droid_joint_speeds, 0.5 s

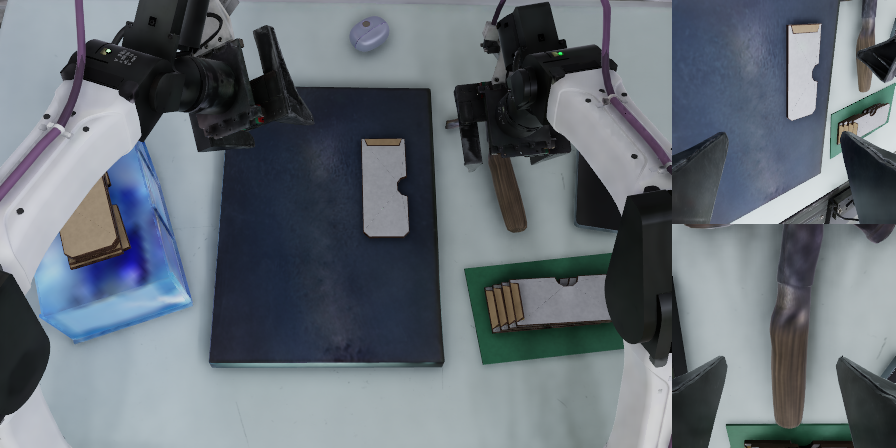R joints 12 125 100 -47 2 4, 450 -215 53, 31 3 -95, 14 -99 1, 82. L joints -18 109 95 -40 20 -34, 421 84 177, 42 -51 -75, 3 -82 57, 84. Camera -4 2 880, 39 1 -92, 2 -100 0

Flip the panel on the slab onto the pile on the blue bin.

[0.31, 0.26, 0.49, -0.29, 0.12, 0.40, 0.01, 0.00, 0.00, 0.00, 0.00, 0.00, 0.00, 0.02]
